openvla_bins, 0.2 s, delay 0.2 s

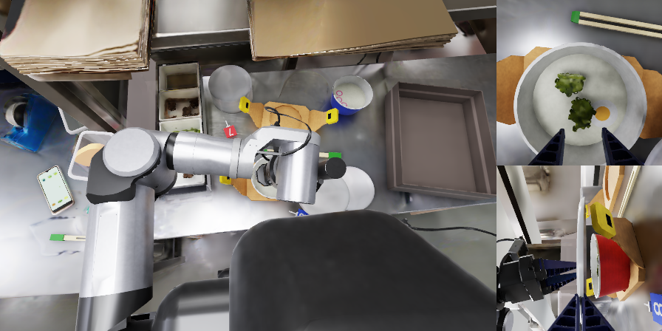R 257 136 655, -57 -77 29, 3 34 94, 4. L 80 31 691, -3 6 100, 99 -12 3, 34. Camera 819, 0 -30 -95

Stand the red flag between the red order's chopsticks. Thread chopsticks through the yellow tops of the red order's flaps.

110 120 129 128 127 126 0 111 123 119 128 126 123 89
